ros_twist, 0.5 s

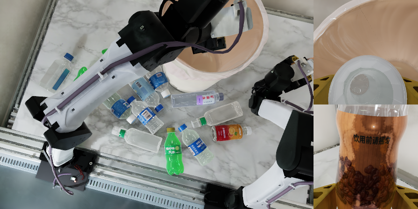R 503 -433 79, 64 -75 -16, -75 -66 6, 53. L 445 -70 309, 63 -49 -60, -77 -48 -42, 58. Camera 143 8 759, 16 4 -99, 24 -97 0

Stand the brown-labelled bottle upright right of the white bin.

right_twist: {linear: {x: 0.000, y: -0.002, z: 0.003}, angular: {x: 0.00, y: -0.02, z: -0.01}}
right_gripper: {position: 0.047}
left_twist: {linear: {x: 0.023, y: 0.003, z: -0.102}, angular: {x: 0.01, y: 0.29, z: 0.17}}
left_gripper: {position: 0.048}
